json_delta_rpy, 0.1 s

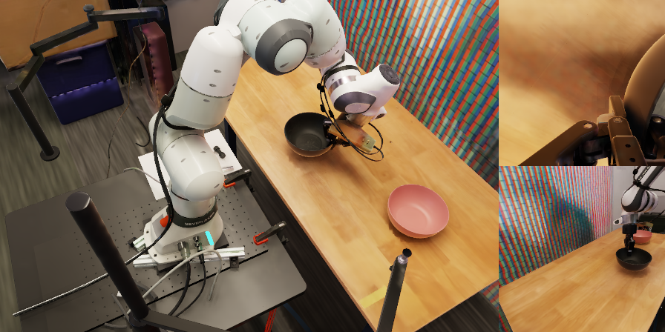R 495 95 50, -20 22 -95, -68 67 30, 6. Camera -118 -618 1079, 25 56 -79, 91 -41 0

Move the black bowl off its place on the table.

{"arm": {"grip": 0.00}}
